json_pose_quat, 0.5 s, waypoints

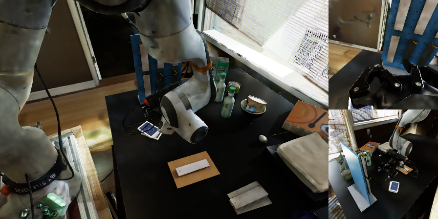R 450 201 138, 5 98 -19, 98 -2 18, 62. Camera 160 -400 626, 37 66 -65, 86 -51 -2
{"arm": {"position": [0.450, 0.201, 0.138], "rotation": [0.393, -0.510, -0.580, -0.499], "gripper": 0.062}}

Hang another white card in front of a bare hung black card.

{"arm": {"position": [0.432, 0.066, 0.122], "rotation": [0.271, -0.398, -0.807, -0.342]}}
